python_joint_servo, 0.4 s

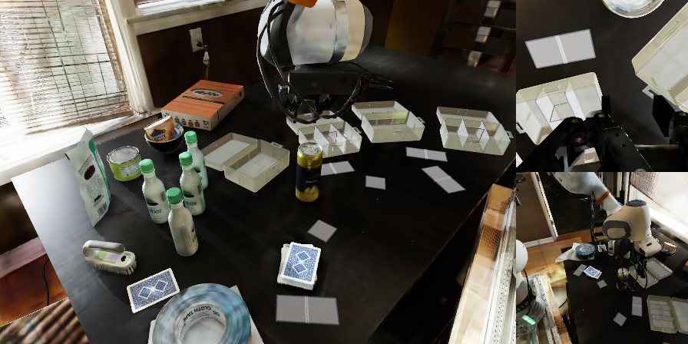R joints 51 34 -59 -133 51 155 8, 542 -145 169, 18 -18 -97, 80 60 4, 45. Camera 195 495 546, 49 -63 -60, -80 -60 -3
arm.servo_j([0.893, 0.601, -1.033, -2.316, 0.886, 2.708, 0.141])
arm.gripper.move(0.045)

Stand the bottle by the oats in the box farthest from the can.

arm.servo_j([0.997, 0.766, -1.098, -2.166, 0.807, 2.555, 0.486])
